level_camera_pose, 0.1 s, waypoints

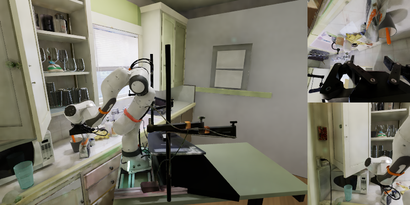R -537 457 1132, -15 59 79, -97 5 -22, 84. Camera 715, 0 23 97, 100 0 0
R366614533485559579403505478084

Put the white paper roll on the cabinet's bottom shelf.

R365614542484564575404506474085
